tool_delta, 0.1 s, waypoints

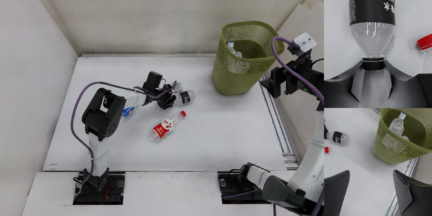R 355 459 383, -37 43 83, 84 -24 49, 72. L 45 829 511, 74 62 26, 32 2 -95, 31. Camera 852, 0 87 50, 100 0 0

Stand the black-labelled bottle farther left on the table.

R500500500500500500501 L520500484500499499469
